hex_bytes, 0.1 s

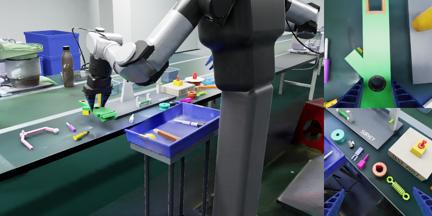R 236 299 1506, -69 72 -3, -4 0 100, 103. L -263 408 1166, -21 96 19, 72 3 69, 42. Camera 473, 0 33 94, 100 -1 0

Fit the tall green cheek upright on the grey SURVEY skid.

80080080080080080000080F8007F2800800800FFF
